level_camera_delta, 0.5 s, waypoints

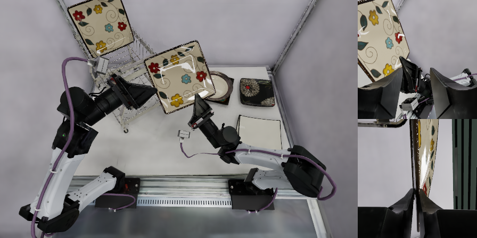R 59 611 433, -63 -36 69, 8 -91 -41, 8. L -94 466 369, 77 -10 63, 46 -60 -65, 44. Camera 969, -1 87 49, 100 1 0

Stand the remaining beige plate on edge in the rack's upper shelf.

R519442481514496520492 L508513509493501501501
